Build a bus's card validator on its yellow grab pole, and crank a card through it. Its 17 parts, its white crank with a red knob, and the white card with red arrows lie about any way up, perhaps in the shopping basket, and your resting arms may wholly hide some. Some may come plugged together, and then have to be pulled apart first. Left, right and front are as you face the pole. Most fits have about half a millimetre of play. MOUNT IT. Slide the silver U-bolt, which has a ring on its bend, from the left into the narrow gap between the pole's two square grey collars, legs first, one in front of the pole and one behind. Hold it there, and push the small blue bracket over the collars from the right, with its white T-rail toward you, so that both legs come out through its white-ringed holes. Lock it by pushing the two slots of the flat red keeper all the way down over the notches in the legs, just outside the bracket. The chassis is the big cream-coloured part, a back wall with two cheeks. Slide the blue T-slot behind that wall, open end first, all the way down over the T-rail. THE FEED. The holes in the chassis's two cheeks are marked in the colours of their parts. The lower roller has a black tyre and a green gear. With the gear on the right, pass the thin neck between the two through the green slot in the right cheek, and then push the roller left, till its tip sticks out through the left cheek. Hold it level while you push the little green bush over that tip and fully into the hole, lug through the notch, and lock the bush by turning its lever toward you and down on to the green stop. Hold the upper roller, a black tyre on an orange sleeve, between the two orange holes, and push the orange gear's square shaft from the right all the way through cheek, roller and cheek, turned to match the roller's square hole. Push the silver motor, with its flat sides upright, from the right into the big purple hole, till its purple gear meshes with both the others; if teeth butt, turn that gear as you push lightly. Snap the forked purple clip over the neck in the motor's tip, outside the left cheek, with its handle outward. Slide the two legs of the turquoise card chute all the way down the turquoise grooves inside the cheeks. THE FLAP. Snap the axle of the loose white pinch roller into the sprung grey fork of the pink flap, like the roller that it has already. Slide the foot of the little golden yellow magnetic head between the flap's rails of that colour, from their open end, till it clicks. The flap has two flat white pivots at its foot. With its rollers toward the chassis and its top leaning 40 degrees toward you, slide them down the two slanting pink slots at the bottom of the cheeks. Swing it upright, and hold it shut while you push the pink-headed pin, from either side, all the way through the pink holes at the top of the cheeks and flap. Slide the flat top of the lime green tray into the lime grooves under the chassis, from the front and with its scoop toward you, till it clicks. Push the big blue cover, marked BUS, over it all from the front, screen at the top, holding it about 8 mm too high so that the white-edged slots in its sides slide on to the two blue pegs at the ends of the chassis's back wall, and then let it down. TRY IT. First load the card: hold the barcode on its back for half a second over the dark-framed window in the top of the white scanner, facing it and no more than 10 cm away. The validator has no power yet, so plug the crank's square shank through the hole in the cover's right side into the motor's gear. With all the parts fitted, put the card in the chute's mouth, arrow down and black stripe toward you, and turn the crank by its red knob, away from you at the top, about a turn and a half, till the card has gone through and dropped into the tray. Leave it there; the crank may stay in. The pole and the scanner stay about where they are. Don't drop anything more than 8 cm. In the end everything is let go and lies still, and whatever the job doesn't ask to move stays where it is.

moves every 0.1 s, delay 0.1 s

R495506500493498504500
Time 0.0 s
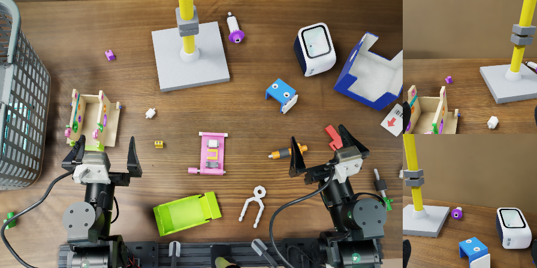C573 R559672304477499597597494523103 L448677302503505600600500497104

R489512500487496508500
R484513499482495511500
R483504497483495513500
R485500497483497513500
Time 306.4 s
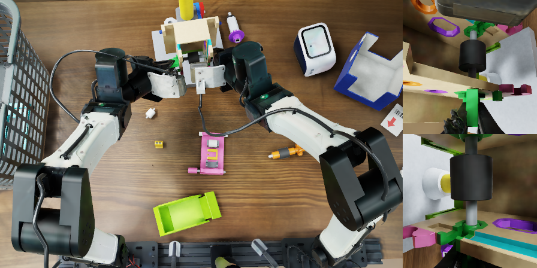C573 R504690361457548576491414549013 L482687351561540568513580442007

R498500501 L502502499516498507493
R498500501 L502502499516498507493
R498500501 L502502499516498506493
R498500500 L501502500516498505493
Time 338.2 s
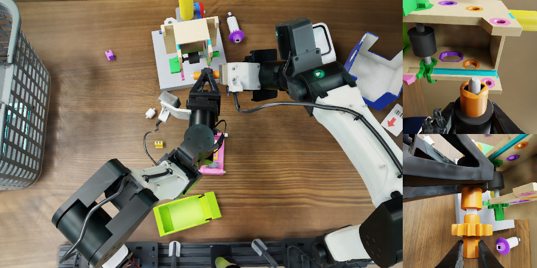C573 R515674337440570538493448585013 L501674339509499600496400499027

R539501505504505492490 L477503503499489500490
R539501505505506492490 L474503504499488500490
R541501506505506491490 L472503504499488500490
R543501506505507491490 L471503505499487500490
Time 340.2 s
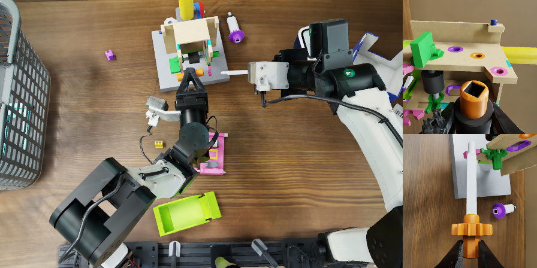C573 R531676340450574545494445584013 L491676340493501600497400501027

R493497499 L511497500501506499490
R495497500 L507497500501504499490
R498497501 L503498501
R499498501 L501498501
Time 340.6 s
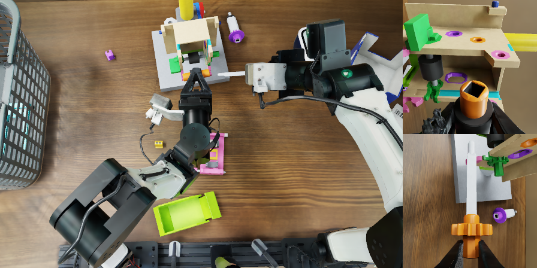C573 R530675339449574544493446584013 L494675340499501600498400500027

R500498502 L500498501
R500498502
R500498501
R500498501
R500498502
R500498502
R500498502
R500498501
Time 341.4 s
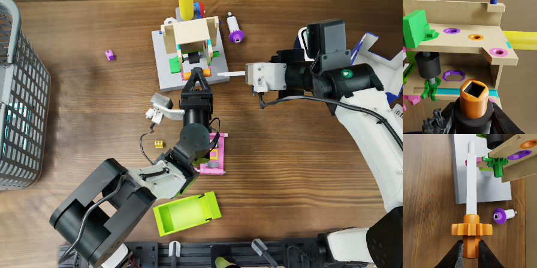C573 R529675339448574544493446584013 L495675340499500600497400500027

R500498501
hold
hold
hold
hold
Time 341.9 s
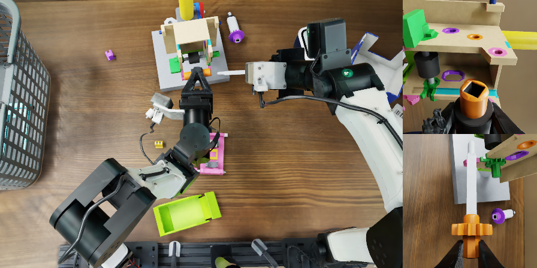C573 R529675339448573544493445583013 L495675340499500600497400500027

hold
L501501506499501501490
L502502513497502501490
L503503517496503502490
L502505519496504502490
L502505517497504501490
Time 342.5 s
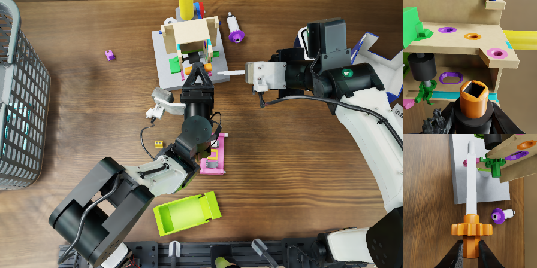C573 R529675339448573544493445583013 L495673344500501600497400501027

L502507516498504501490
R501500511500497502490 L502510513498503502490
R501500522499495503490 L500511512497502502490
R501503530498493504490 L499508510498501502490
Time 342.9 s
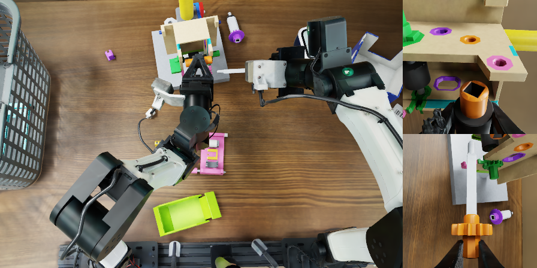C573 R528672342446572544493444582013 L496673348502502600497400502027

R504509531496492504490 L499507509
R505509530497492504490 L499507508
R504506528498492504490 L499506507
R503505521499493503490 L499506506
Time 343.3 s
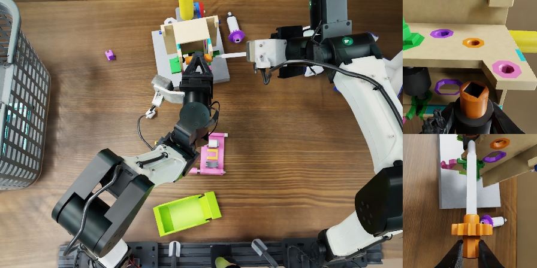C573 R528673352442572538489446584013 L496674350502502600498400502027

R503506518499494503490 L499505507
R503507515499495503490 L499505507
R504508514498496503490 L498505507
R504510511498497502490 L498505506
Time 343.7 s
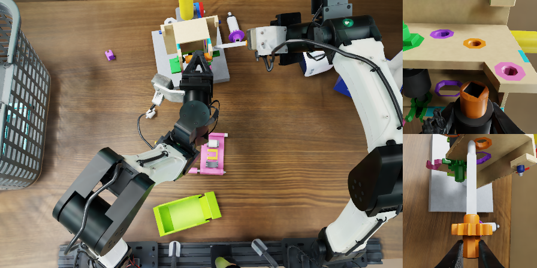C573 R527671357438570536487446583013 L496674350502502600498400502027

R503510510498497502490 L498505505
R503510509498497502490 L499505505
R502510510497497502490 L499505505
R502511510497497502490 L499504504
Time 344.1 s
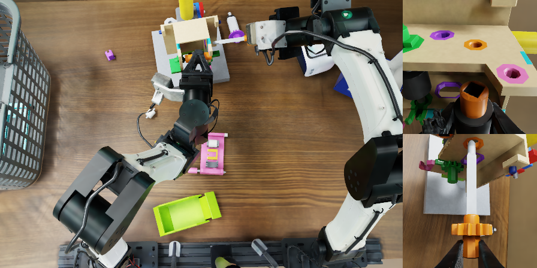C573 R526671359436569534485446583013 L496674351503503600498400503027

R503511508498498502490 L498504503
R505511504 L497503502
R506511502 L497503502
R506511503 L497503502
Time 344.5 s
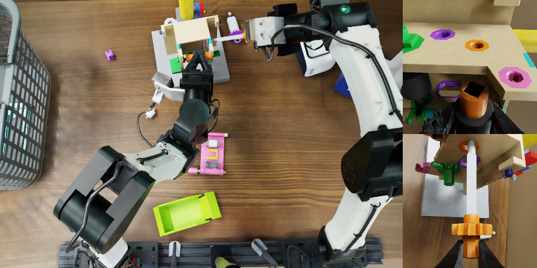C573 R526671361435569533485446583013 L496674351503503600498400503027

R506511503 L497503502
R506511503 L497503502
R506510502 L497503502
R504507501 L497504502
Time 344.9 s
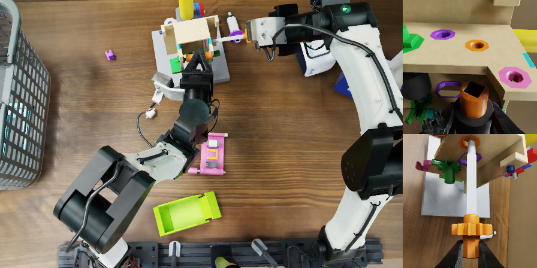C573 R527673361435569532485447583013 L496674351503503600498400503027

R501504500 L497503502
R500503499 L497503502
R500503499 L497503502
R500502499 L497503502
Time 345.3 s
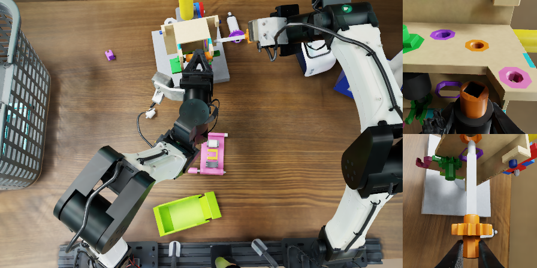C573 R527673361434568532485447583013 L496674351503503600498400503027

R500502499 L497503502
R500502499 L497503502
R500503499 L497503502
R500502499 L497503502
R500502499 L497503502
R500502499 L497503502
R500502499 L497503502
R500502500 L497503502
L497503502
L497503502
L498503502
L497503502
L497503502
L497503503
L497503504
L497503504
L497503505
L497503506
L497503507
L497503507
L497503507
L497503506
L497503506
L497503506
L497503507
L497503507
L497503506
L497503506
L497503506
L497503506
L497503506
L497503506
L497502505499499501509
L498502504
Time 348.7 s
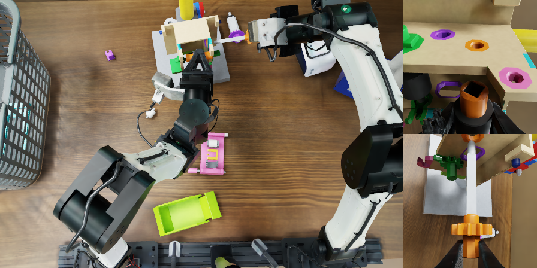C573 R527674361434569531485447583013 L496674351504503600498400503027

L498502504
L498502502
L499502502
L499502502
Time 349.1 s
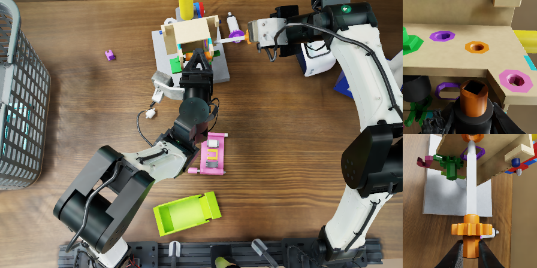C573 R527674361435569532485447583013 L496674352503503600498400503028

L499502501
L499502501
L499502501
L499502501
L499502500
L499502500
L499502499
L499502499
L499502499
L499502499
hold
L498503498500499501490
L497504496499498501490
L494505496
L491504496499497501490
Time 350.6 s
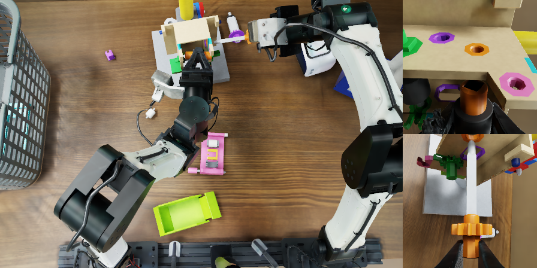C573 R527674361435569532485447583013 L496674352503503600498400503027

L489505495
L488505495
L488505495
L489503495
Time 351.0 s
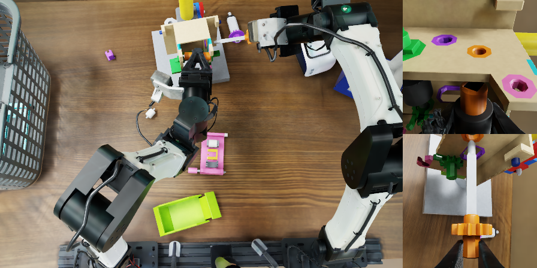C573 R527674361435569532485447583013 L495675352502504600499400504027

L491502495500495500490
L492502496499492500490
L492502497499488500490
L492501499500485499490
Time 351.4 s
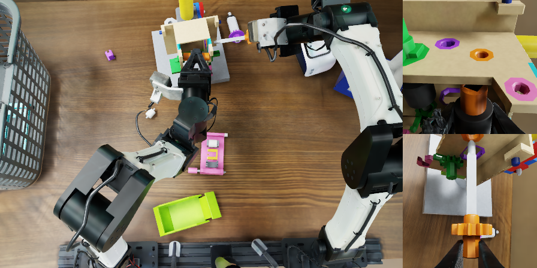C573 R527674361435569532485447583013 L493676352498505600500400505027

L495498500501485498490
L495498500501485498490
L496498501501489498490
L495497501501491498490
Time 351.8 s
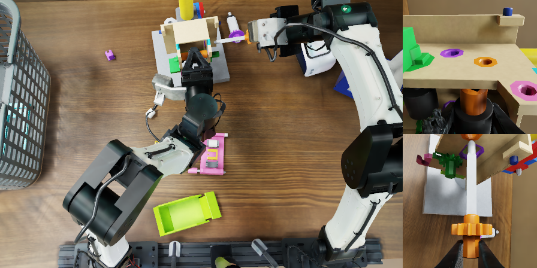C573 R527674361435569532485447583013 L492676354486505599500400505027

L497496499501494498490
L497496497501496498490
L498496496501496497490
L498496496501496497490
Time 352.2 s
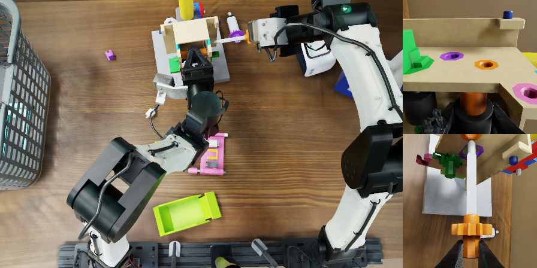C573 R527674361435569532485447583013 L492677354484505599500400505027

L498496496501497497490
L498496495501497497490
L498496495501497498490
L498496496501497498490
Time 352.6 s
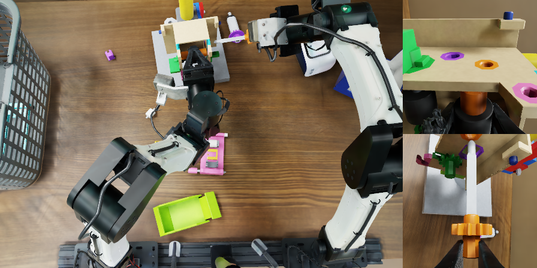C573 R527674361435569532485447583013 L492676354483505598499400505027

L498496497
L498497499
L498497499
L498497499
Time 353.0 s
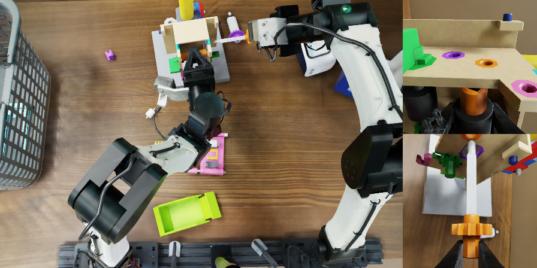C573 R527674361435569532485447583013 L492676353482505598498400505027

L498497499
L498497500
L498497500
L498497499
L498497499
L498497500
L498498500
L499498500
L499498500
L499498500
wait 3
L499498502
L499496504500501500490
L499495505
L499494507499501499490
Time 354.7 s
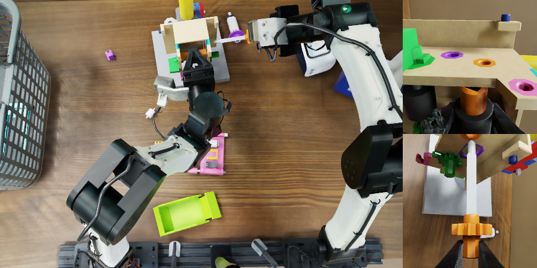C573 R527674361435569532485447583013 L492676353482505598498400505027

L499494509
L499494511
L498494512
L499495513
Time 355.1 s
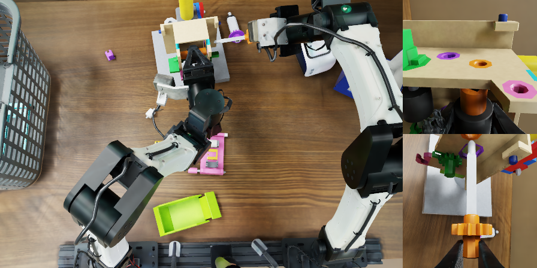C573 R527674361435569532485447583013 L492675354481506598499400506027

L499497513
L498497513
L499500512
L499501512
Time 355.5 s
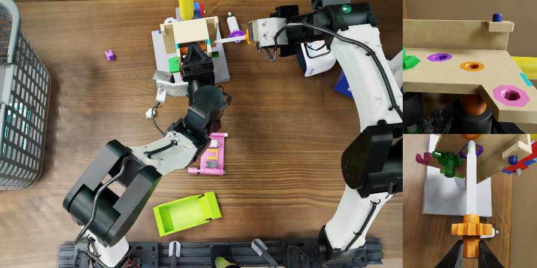C573 R527674361435569532485447583013 L492673355482506598498400506027

L499502511
L499503510
L499504509
L499504509
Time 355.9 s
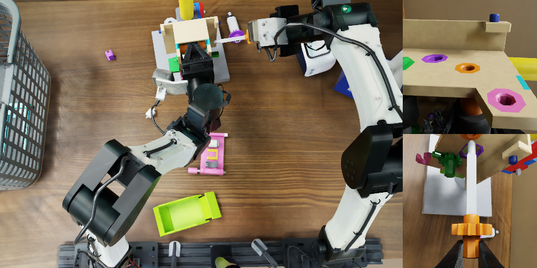C573 R527674361435569532485447583013 L492673356482506598498400505027

L499505509
L499504509
L500506507
L500508505
L500508503
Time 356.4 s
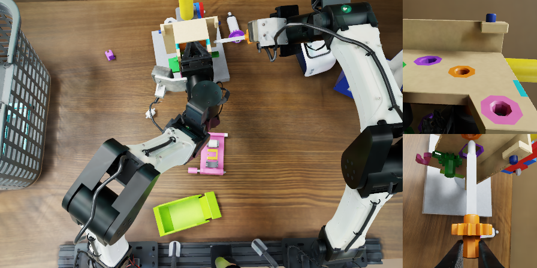C573 R527674361435569532485447583013 L491672358482505598497400505027

L500507501
L500506500
L501506500
L501506499
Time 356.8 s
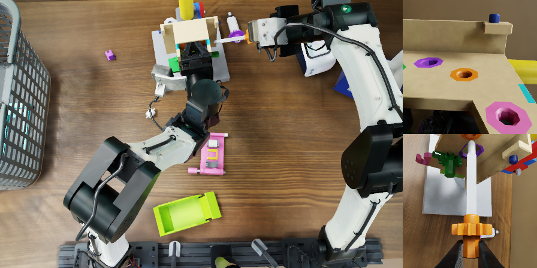C573 R527674361435569532485447583013 L491673358482505598497400505027

L500505499
L500503499
L500502499
L500502499
L500502499
L500502499
L500502499
L500502499
L500502499
L500502499
L500502499
R497501499499500499490 L500503498
R495502499498501499490 L500503497
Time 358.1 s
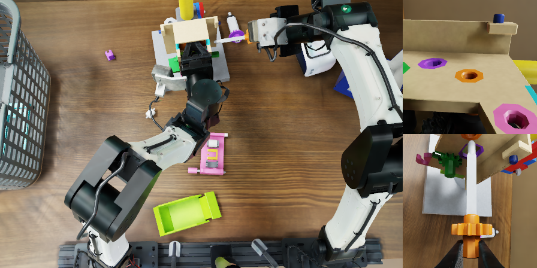C573 R527674361435569532485447583013 L491673359482506598497400505027

R496503500 L500503497
R494505499 L501503497
R492505498 L501503497
R490504497 L501503497
